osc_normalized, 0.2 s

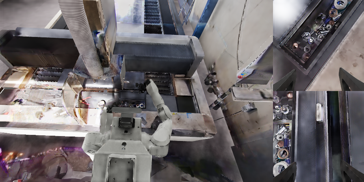R 722 -89 205, 1 52 -86, 100 -1 1, 66. L 477 135 208, 50 -43 -75, -78 -60 -17, 64. Camera -158 -48 1492, 56 -1 -83, 3 -100 3

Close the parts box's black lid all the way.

[-0.001, -0.004, -0.001, 0.000, 0.000, 0.000, -0.47, 0.000, 0.000, 0.000, 0.000, 0.000, 0.000, -0.44]
